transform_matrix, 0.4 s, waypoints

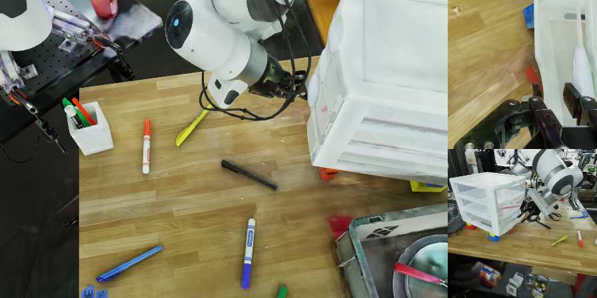R 645 286 107, 39 58 -72, 74 27 62, 25. Camera 860 -186 777, -32 35 -88, 73 68 1
matrix: -0.552 0.737 0.390 0.645 0.770 0.272 0.577 0.286 0.319 0.619 -0.718 0.107; gripper: 0.025

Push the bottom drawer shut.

matrix: -0.552 0.739 0.386 0.650 0.771 0.275 0.575 0.293 0.319 0.615 -0.721 0.108
